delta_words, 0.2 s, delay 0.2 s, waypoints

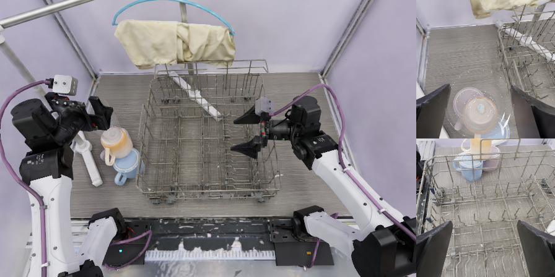R 76 588 350, -98 14 14, 14 -6 99, 88. L -336 531 410, 13 25 96, 99 0 -14, 82. Camera 856, -1 87 50, 100 1 0

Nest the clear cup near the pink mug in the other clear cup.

R up 1 away 1 tipaway 0 open 1 L cw 1 open 7
